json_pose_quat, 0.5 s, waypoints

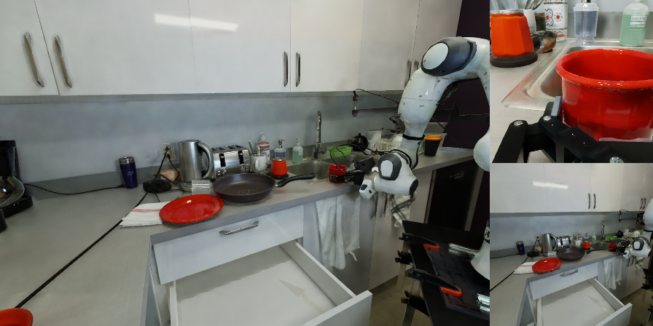R 470 -403 36, 88 -47 -8, -47 -88 -1, 87. Camera 359 716 375, 51 -83 -23, -86 -51 -6
{"arm": {"position": [0.470, -0.403, 0.036], "rotation": [0.163, 0.713, -0.181, 0.657], "gripper": 0.087}}

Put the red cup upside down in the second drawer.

{"arm": {"position": [0.473, -0.406, 0.032], "rotation": [0.161, 0.714, -0.179, 0.657], "gripper": 0.040}}
